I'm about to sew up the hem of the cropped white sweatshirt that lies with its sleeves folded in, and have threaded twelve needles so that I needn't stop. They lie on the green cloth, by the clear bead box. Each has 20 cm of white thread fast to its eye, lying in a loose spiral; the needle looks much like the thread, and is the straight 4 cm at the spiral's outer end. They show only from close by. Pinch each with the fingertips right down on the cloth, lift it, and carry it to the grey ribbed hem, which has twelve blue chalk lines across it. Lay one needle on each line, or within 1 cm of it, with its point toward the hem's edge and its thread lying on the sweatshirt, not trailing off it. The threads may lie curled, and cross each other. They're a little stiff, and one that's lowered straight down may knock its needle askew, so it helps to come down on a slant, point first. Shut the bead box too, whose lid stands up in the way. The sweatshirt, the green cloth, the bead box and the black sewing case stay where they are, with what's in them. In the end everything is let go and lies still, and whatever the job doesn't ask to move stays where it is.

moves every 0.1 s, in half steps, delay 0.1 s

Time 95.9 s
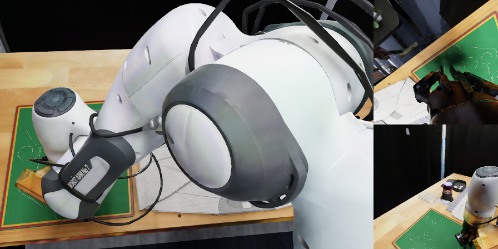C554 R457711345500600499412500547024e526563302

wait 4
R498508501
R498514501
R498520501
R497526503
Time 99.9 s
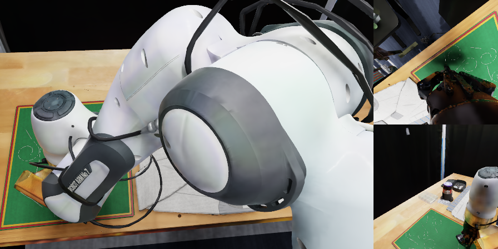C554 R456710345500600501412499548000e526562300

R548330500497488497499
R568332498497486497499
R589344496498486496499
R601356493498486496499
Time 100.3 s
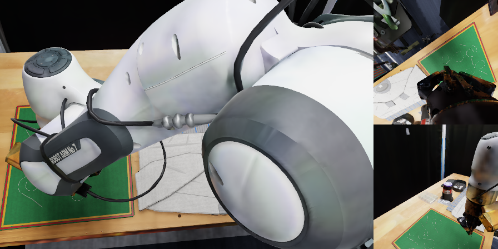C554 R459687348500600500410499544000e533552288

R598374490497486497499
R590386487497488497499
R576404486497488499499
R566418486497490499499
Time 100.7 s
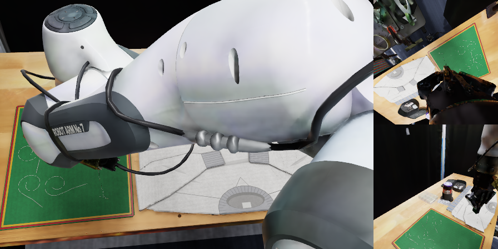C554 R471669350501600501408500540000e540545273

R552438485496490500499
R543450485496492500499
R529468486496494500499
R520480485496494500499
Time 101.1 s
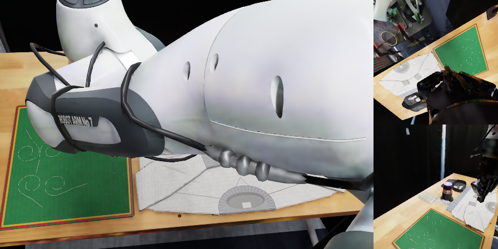C554 R477660350501600502407500537000e543543264

R513488484494496500499
R511492485494496500499
R511492485494496502499
R510492487494496502499
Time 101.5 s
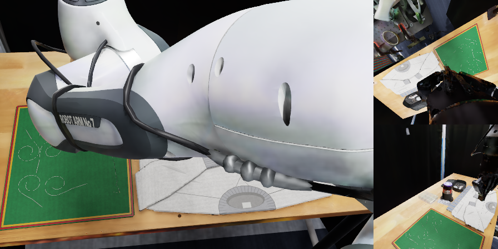C554 R478660350501600502407501537000e543543262

R509490490
R506492493
R502494495
R500498496
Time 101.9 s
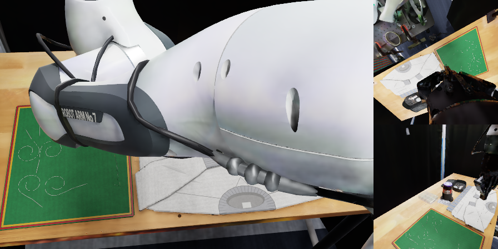C554 R479659349501600500407501536000e544543261

hold
hold
hold
hold
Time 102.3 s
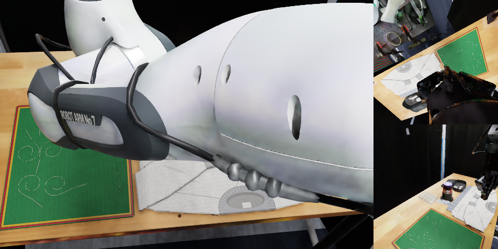C554 R479659348501600500406501535000e544543260

hold
hold
hold
hold
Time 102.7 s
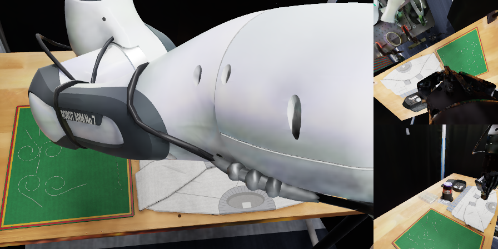C554 R480659348501600500406501535000e544543260

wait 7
R517502506500498500499
R538502508500496500499
R565502512500492500499
R588500514500490500499
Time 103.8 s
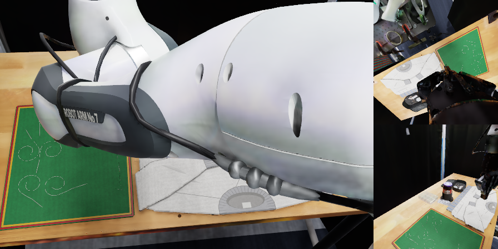C554 R482659349501600499406501534000e544542260

R600498513502490499499
R604494512502488499499
R603494508503488501499
R600494507503488501499
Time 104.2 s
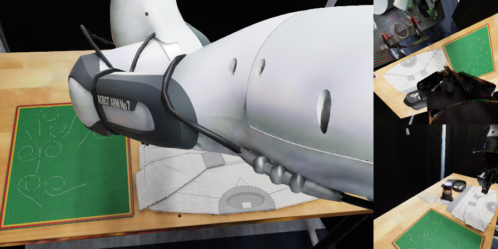C554 R495660352501600499404502529000e546542258

R600496507503488501499
R598496508503488501499
R598496508503488501499
R598496508503488501499
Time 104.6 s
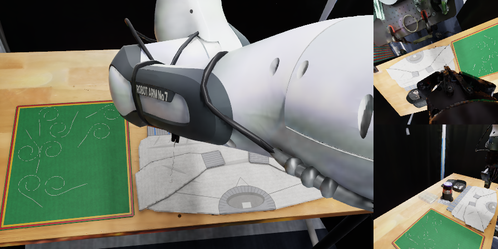C554 R510659354501600498403501524000e548542254

R599496509502488499499
R599498509504488498499
R599498509504486498499
R601498511503486497499
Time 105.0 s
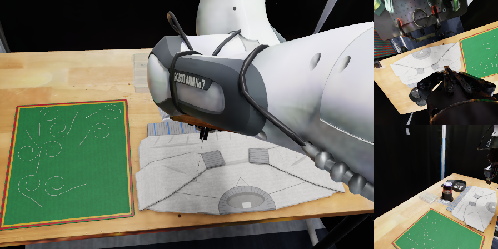C554 R523659356500600498402500519001e550542253

R602498512503486497499
R605498513503486497499
R604500512503486497499
R604500512503486497499
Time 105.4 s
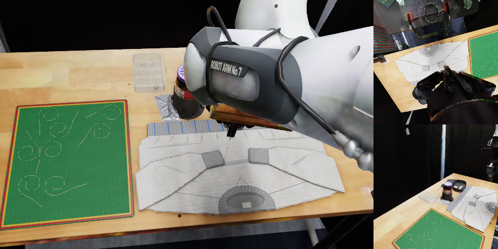C554 R537659359499600498401499513000e551542252

R603502514502486495499
R602504517502486495499
R597516525502484495499
R592526536502484495499
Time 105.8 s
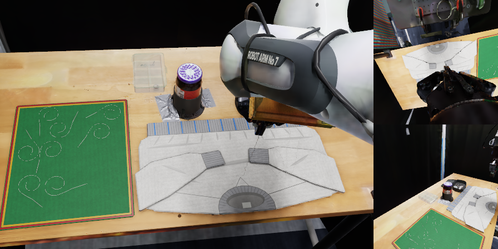C554 R552659360499600499400499507001e553542253

R581542549502484495499
R570556560500484496499
R554570569500484496499
R541578574500484494499
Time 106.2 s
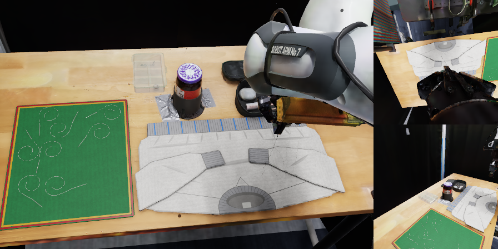C554 R562663365499600500400499500000e554542260

R532584578500484494499
R527586577500486496499
R527586577500488496499
R527586577498490496499
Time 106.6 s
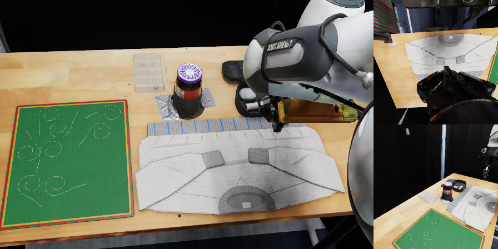C554 R565674373499600500400499494001e555544274

R525584578498492496499
R524584579501492497499
R522586580501494497499
R521586578
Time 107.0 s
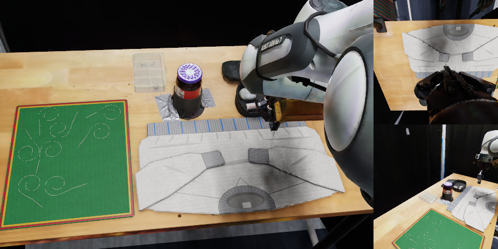C554 R568685382500600500400500490000e556549289

R517586579499496498499
R515586580
R509582581
R505574576
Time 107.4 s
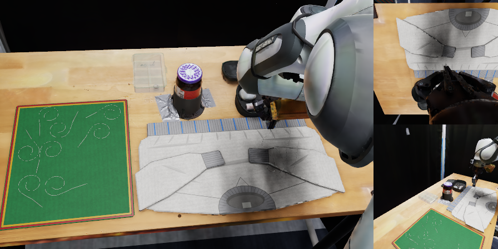C554 R569696391500600499401500489001e557556301

R503564566
R499554556
R496546549
R496538543
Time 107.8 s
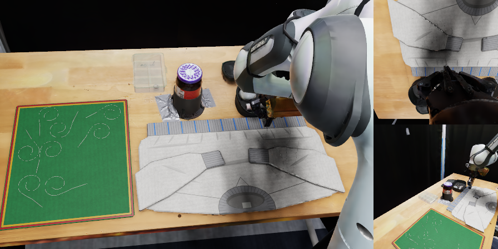C554 R570704399500600498401500489001e558563310

R495532536
R496528532
R497528525
R498530520
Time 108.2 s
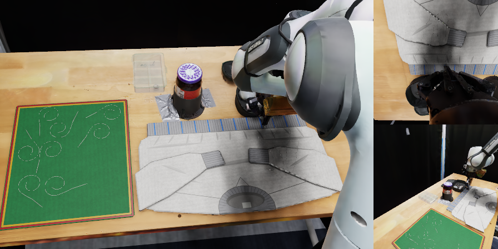C554 R570708402500600499401500489001e558567314

R496532517
R495530515
R497524514
R496518512
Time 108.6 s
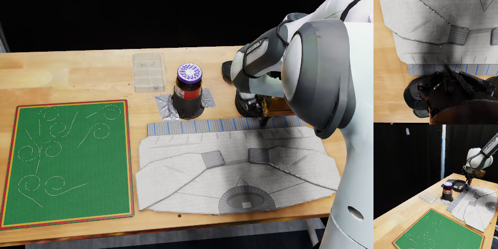C554 R570710403500600498401500489001e558568315

R498512512
R498510512
R497510510
R497510508
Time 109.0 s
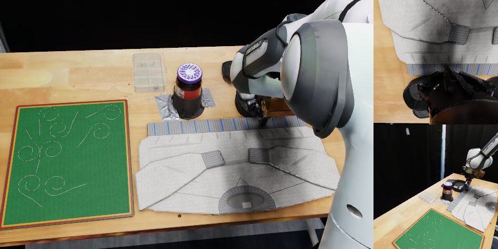C554 R570711404500600499401500489001e558569316

R498508505
R499506503
hold
hold
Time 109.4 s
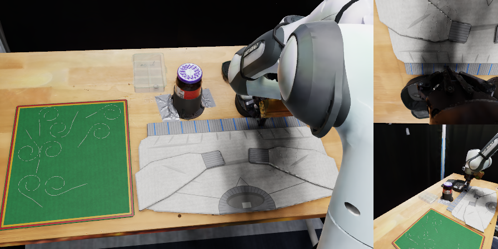C554 R569712405500600499401500488001e558570317

hold
hold
hold
R502498499500498500523
R500498500500498500523
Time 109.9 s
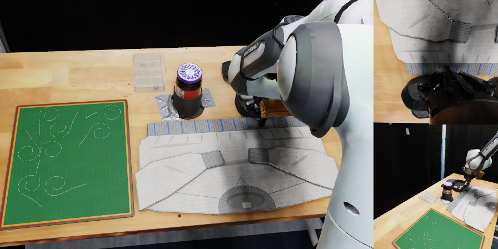C554 R569712405501600499401501488002e558570317

R500498500500498500520
R499498498500500500511
R497478497
R494458496
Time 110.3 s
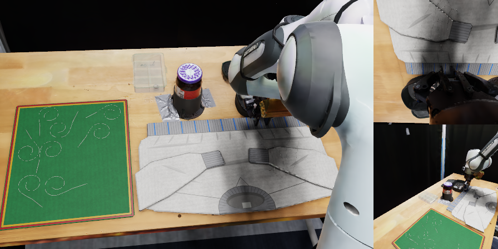C554 R569712405501600500401501488023e558570317

R467430483500510500500
R439408467500518500500
R414398449498524501500
R401394432496528502500
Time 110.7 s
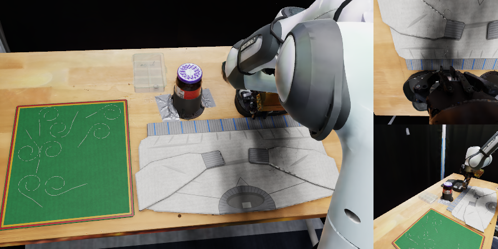C554 R565706406501600502400501491023e556567314

R410402427496528500500
R422412426496528500500
R431428427496528500500
R435440429496528500500
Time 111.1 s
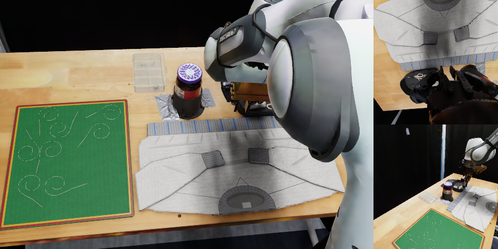C554 R550693401500600502400500502023e551558304

R433454430495528498500
R431462431495528498500
R429474432495530498500
R427484432495530498500
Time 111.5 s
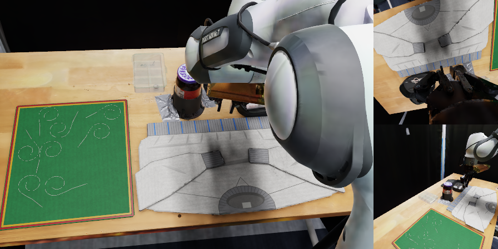C554 R538687395499600502401499515023e548554298

R428494434494530496500
R429502436496530495500
R428506439497530497500
R428508441498530496500
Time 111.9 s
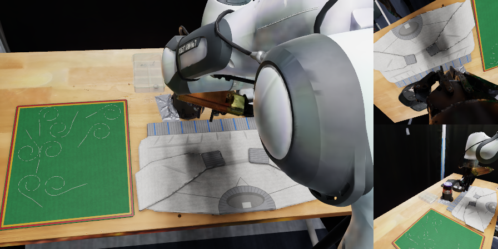C554 R525688388499600500404499529023e545553295

R430508444500530496500
R429508447500530496500
R429510449503530497500
R428510450503530497500
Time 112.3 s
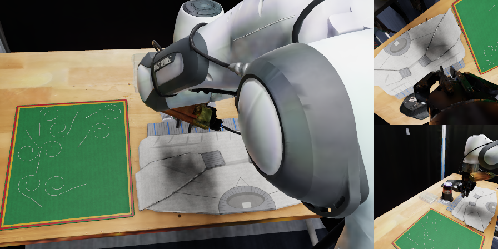C554 R513691382499600499409500542023e541553294

R428512451503530497500
R428514451500530496500
R429516453500528496500
R428520456500528496500
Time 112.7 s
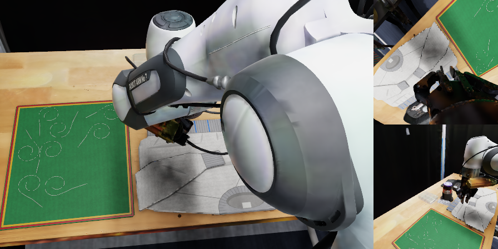C554 R500693375499600499416500554023e538553293

R426522457501530497500
R426524457501530497500
R425524459501530497500
R426524461500530496500
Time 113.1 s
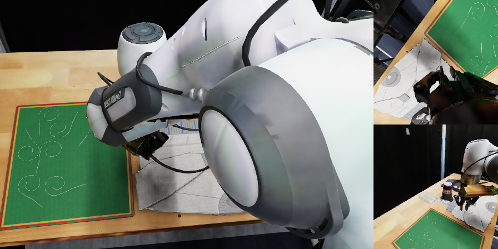C554 R488696369499600499424500566023e533554292

R424524462500530496500
R421524465501530497500
R420526468501528497500
R420526468501528497500
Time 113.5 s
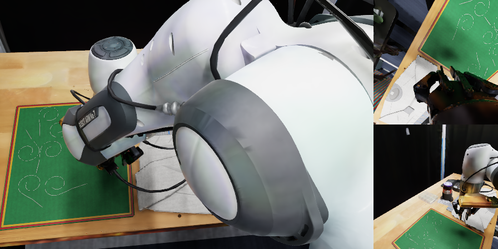C554 R476699363499600498434501575023e528556293

R421528470501530497500
R421530470501530497500
R424530473503528497500
R432528476502526495500
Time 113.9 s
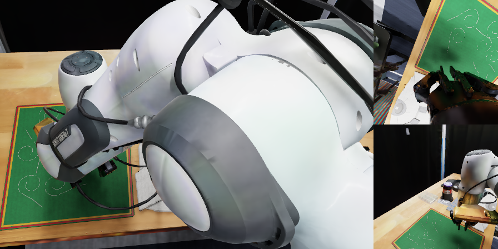C554 R464703357499600498445501584023e522558293

R445524481502522495500
R459526489501518497500
R472524496501514497500
R480524499501512497500
